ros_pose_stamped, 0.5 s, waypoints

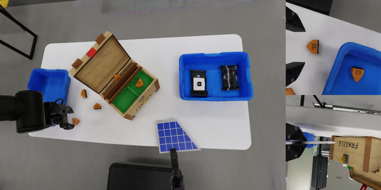R 229 -206 43, 99 17 1, -3 11 99, 5. L 348 311 79, -5 17 -98, 96 27 0, 63. Camera 296 -199 855, 23 18 -96, 6 -98 -17
right_pose: {position: {x: 0.2287, y: -0.2056, z: 0.0426}, orientation: {x: 0.422, y: 0.561, z: 0.518, w: 0.489}}
right_gripper: {position: 0.0051}
left_pose: {position: {x: 0.3476, y: 0.3111, z: 0.0788}, orientation: {x: -0.601, y: -0.794, z: -0.055, w: 0.070}}
left_gripper: {position: 0.0629}

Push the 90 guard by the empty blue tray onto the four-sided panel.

right_pose: {position: {x: 0.2333, y: -0.2142, z: 0.0893}, orientation: {x: 0.346, y: 0.528, z: 0.457, w: 0.627}}
right_gripper: {position: 0.0000}
left_pose: {position: {x: 0.3477, y: 0.3112, z: 0.0788}, orientation: {x: -0.601, y: -0.795, z: -0.055, w: 0.070}}
left_gripper: {position: 0.0634}
